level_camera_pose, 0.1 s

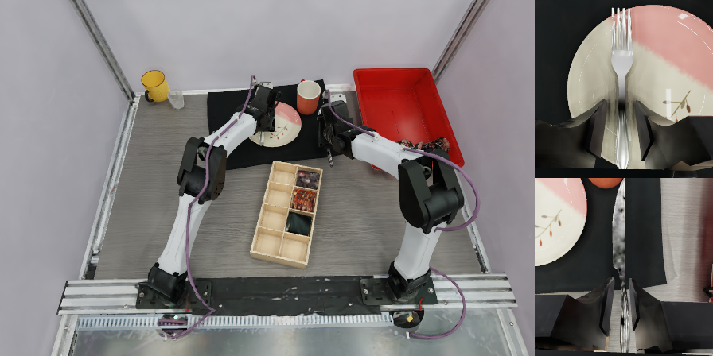R 177 827 610, -5 67 74, 100 -1 8, 18. L -34 883 711, 2 71 70, 100 1 -4, 34. Camera 911, -1 87 48, 100 2 0
R544707402495567574600499508018 L492721428502571570600501496034

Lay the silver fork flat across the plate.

R544707403495567574600499508000 L492713426504571570600501494034
